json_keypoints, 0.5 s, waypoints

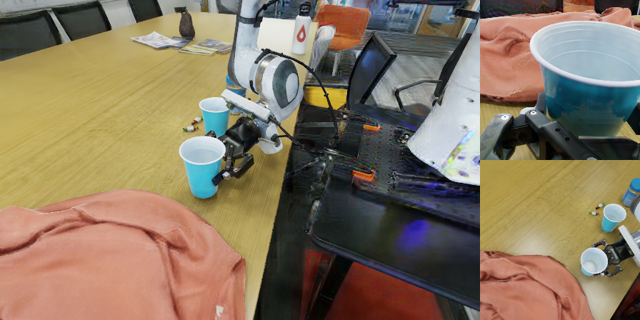R 454 188 67, 30 90 -31, 95 -30 3, 76. Camera 200 568 450, 31 -73 -60, -91 -42 4
{"arm": {"points": [418.1, 79.8, 104.5, 408.1, 202.7, 65.5, 499.9, 173.3, 68.6]}}

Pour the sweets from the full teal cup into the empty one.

{"arm": {"points": [416.4, 80.0, 89.6, 402.8, 203.2, 52.8, 495.1, 175.7, 52.5]}}
